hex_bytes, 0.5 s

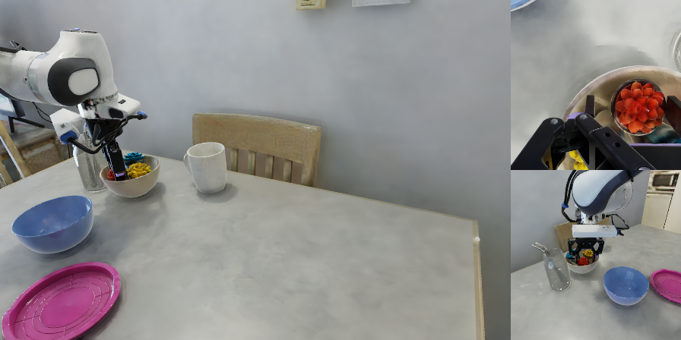R -386 362 743, -9 99 9, -54 -13 83, 68. Camera 431, -3 45 89, 100 8 0

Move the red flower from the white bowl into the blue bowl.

7FF7FC868800800800397
